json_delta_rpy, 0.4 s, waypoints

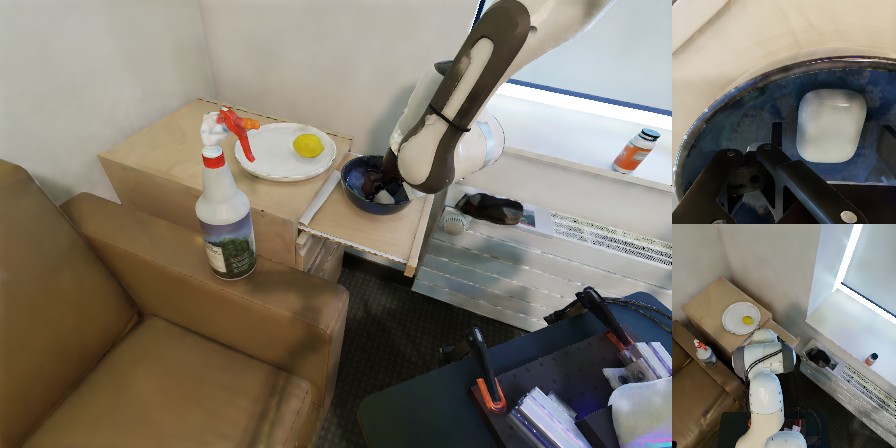R 589 77 -11, 30 6 -95, -19 98 0, 72. Camera 62 417 484, 66 -28 -70, -33 -94 7

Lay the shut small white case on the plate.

{"arm": {"position": {"x": -0.2, "y": -0.4, "z": -0.4}, "grip": 0.32}}
